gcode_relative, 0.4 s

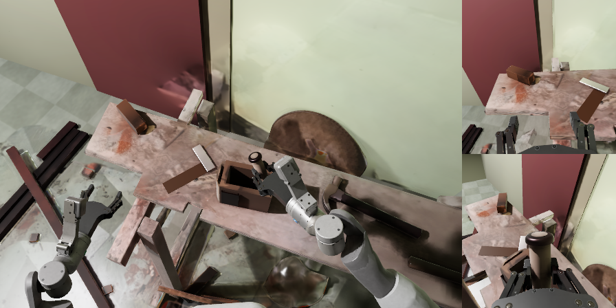R 485 -90 263, 80 50 -34, 55 -83 10, 26. L 469 322 184, 93 -27 -24, -28 -96 -1, 72. Camera 48 10 1171, 47 -3 -88, -4 -100 1

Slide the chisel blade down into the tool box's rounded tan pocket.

T1 G91 G1 X20.8 Y39.8 Z10.2 A4.9 B-6.4 C-2.2 S0.0
